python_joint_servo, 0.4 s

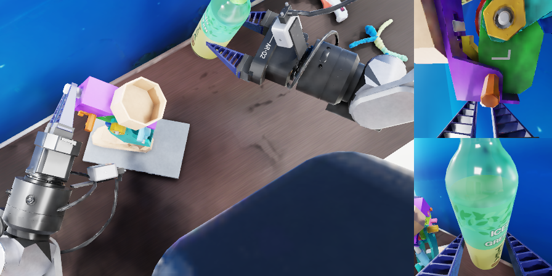R joints -53 -87 94 -117 85 49 67, 450 -212 272, 85 53 -2, 53 -85 2, 62. L joints -12 25 -14 -94 136 30 -36, 481 55 273, 66 -74 14, 50 29 -81, 22. Camera 136 6 878, 25 -15 -96, -52 -85 0
right.servo_j([-0.933, -1.525, 1.637, -2.049, 1.488, 0.854, 1.163])
right.gripper.move(0.062)
left.servo_j([-0.210, 0.439, -0.247, -1.647, 2.375, 0.515, -0.628])
left.gripper.move(0.022)

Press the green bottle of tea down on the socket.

right.servo_j([-1.006, -1.595, 1.637, -2.065, 1.851, 0.874, 1.410])
right.gripper.move(0.021)
